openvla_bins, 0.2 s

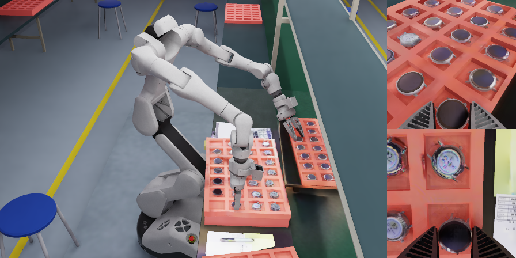R 184 318 1674, -1 83 55, -5 55 -83, 41. L 561 39 2089, 43 90 -12, -82 33 -47, 43. Base. Head 0 55. Camera 1309, 0 -83 -56

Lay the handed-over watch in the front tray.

128 129 129 128 128 128 77 129 129 127 127 128 128 90 128 128 128 128 128
